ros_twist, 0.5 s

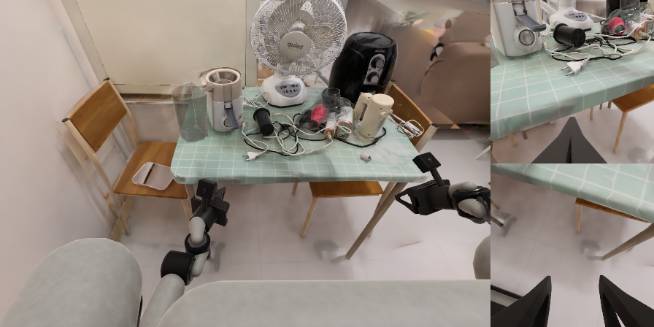R 465 -390 84, 60 21 -77, 33 -94 0, 41. L 497 119 70, 91 -39 -13, -39 -92 0, 0. Base. Camera 63 59 632, 70 0 -72, -1 -100 0

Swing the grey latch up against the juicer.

right_twist: {linear: {x: 0.000, y: 0.000, z: 0.000}, angular: {x: 0.00, y: 0.00, z: 0.00}}
right_gripper: {position: 0.040}
left_twist: {linear: {x: 0.000, y: 0.000, z: 0.000}, angular: {x: 0.00, y: 0.00, z: 0.00}}
left_gripper: {position: 0.000}
cmd_vel: {linear: {x: 0.050, y: 0.003}, angular: {z: 0.000}}
